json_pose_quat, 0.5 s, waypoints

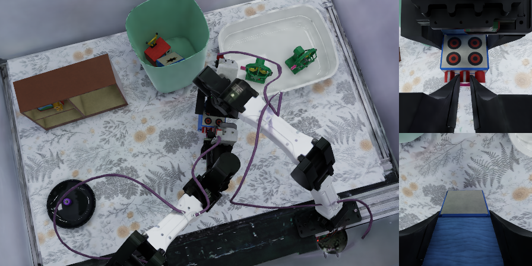R 391 -51 157, 34 3 -94, -35 -93 -15, 72. L 326 -28 163, 90 -26 -35, -33 -93 -17, 14. Camera 57 88 1387, 22 -6 -97, -27 -96 0
{"right": {"position": [0.391, -0.051, 0.157], "rotation": [0.046, -0.967, 0.188, -0.168], "gripper": 0.072}, "left": {"position": [0.326, -0.028, 0.163], "rotation": [0.026, 0.798, -0.190, 0.571], "gripper": 0.014}}

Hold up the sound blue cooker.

{"right": {"position": [0.384, -0.046, 0.157], "rotation": [0.049, -0.970, 0.180, -0.156], "gripper": 0.031}, "left": {"position": [0.327, -0.029, 0.163], "rotation": [0.025, 0.798, -0.191, 0.571], "gripper": 0.029}}
